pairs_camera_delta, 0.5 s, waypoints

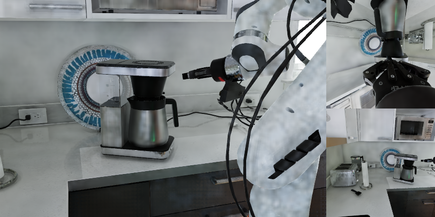R 81 -113 1085, -78 8 62, -60 15 -78, 0. Camera 464, 0 -97 -25

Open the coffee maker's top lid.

position x=+1 y=-20 z=+10 rotation rx=+5.4 ry=+0.7 rz=+2.2 grip=+1
